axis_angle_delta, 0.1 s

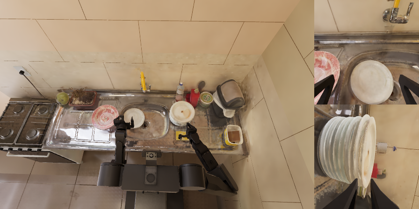R 407 -254 139, 94 24 -24, 23 6 97, 20. L 441 226 173, 93 -1 -37, -1 -100 -1, 99. Camera -90 -38 1305, 50 2 -87, 2 -100 -1

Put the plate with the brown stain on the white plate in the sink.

right position: 0.4 0.1 -0.1; rotation: 0.61 -0.74 -0.28 0.1; gripper: 1.9
